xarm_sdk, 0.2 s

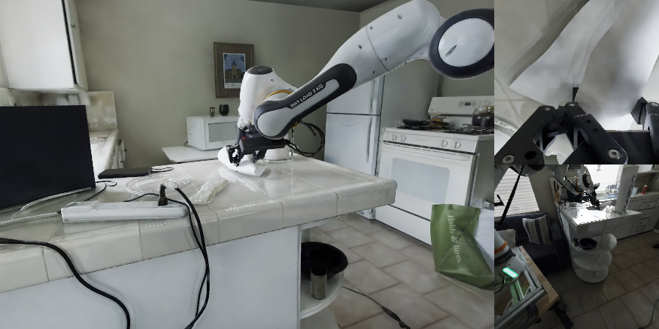R 863 18 14, 43 -24 -87, 46 89 -2, 52. Camera 227 699 234, 66 -72 -22, -74 -67 -3
arm.set_servo_cartesian([862.6, 18.2, 14.3, -178.9, 29.3, 152.9])
arm.set_gripper_position(511)

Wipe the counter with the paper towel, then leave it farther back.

arm.set_servo_cartesian([883.5, 34.5, 6.4, -179.9, 27.8, 161.3])
arm.set_gripper_position(124)
